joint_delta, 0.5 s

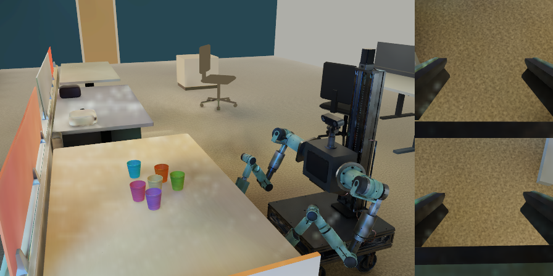R joints 114 -90 -74 -122 13 116 -7, 535 -299 -377, 46 14 -87, 29 -96 0, 75. L joints 68 97 -69 -121 -3 106 -14, 541 259 -387, 48 -23 -85, -45 -89 -1, 75. Torso joints 92. Base. Head 0 12. Camera 1409 1648 884, -32 -88 -34, -94 34 0

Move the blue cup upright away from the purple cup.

R511507484490509524521500 L447508528479463582472500 B500500500
